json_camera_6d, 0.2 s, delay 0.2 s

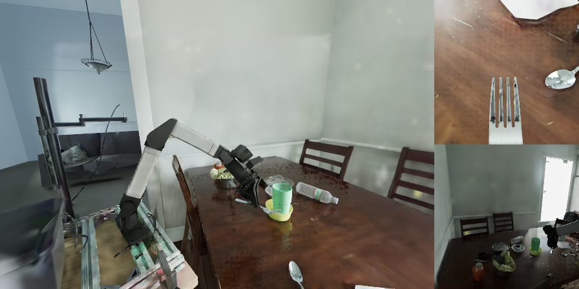R 151 236 595, 63 67 -39, -62 13 -77, 7. Camera 482, -4 -98 -20
{"arm": {"position": [0.151, 0.236, 0.595], "rotation": [0.472, -0.728, -0.497, -0.620, 0.126, -0.774], "gripper": 0.007}}

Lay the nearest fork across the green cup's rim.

{"arm": {"position": [0.200, 0.159, 0.639], "rotation": [0.506, -0.803, -0.314, -0.276, 0.194, -0.941], "gripper": 0.000}}
